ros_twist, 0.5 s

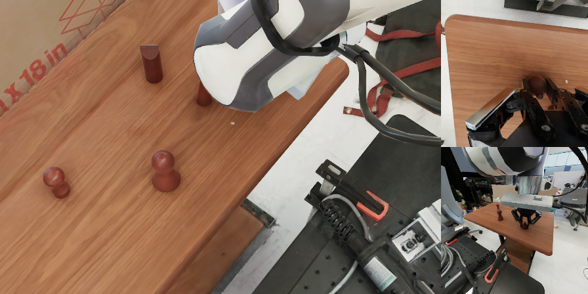R 514 -133 19, -1 -1 -100, -17 99 0, 31. Camera 231 255 831, 28 -32 -90, -75 -66 0

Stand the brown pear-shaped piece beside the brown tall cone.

twist: {linear: {x: 0.002, y: 0.000, z: -0.001}, angular: {x: 0.00, y: 0.00, z: 0.00}}
gripper: {position: 0.000}
